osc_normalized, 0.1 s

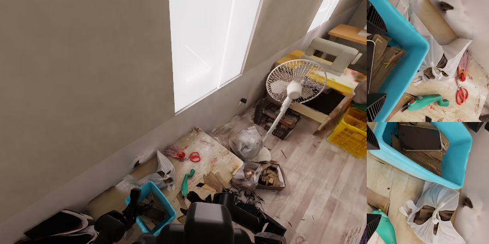R 302 91 219, 31 66 -69, 91 -42 0, 88. L 289 329 270, 65 -15 -75, -17 -98 5, 85. Camera -62 69 1410, 66 4 -75, 6 -100 0

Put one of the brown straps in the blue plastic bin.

[0.011, -0.031, 0.003, 0.004, 0.000, -0.018, -0.86, 0.012, -0.029, -0.007, 0.001, 0.013, 0.014, -0.78]
